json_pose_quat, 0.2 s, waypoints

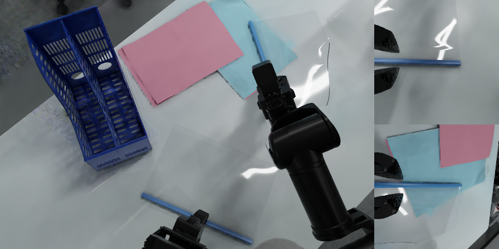R 517 -355 47, 63 -36 -69, -11 -92 37, 25. L 228 -26 49, 12 -36 -93, -68 65 -34, 26. Camera 198 23 1006, 28 -11 -95, -36 -93 0
{"right": {"position": [0.517, -0.355, 0.047], "rotation": [0.199, 0.919, 0.012, 0.340], "gripper": 0.025}, "left": {"position": [0.228, -0.026, 0.049], "rotation": [0.012, 0.372, -0.908, 0.192], "gripper": 0.026}}

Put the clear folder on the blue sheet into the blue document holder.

{"right": {"position": [0.516, -0.353, 0.046], "rotation": [0.198, 0.920, 0.012, 0.338]}, "left": {"position": [0.229, -0.027, 0.049], "rotation": [0.011, 0.370, -0.909, 0.191], "gripper": 0.025}}
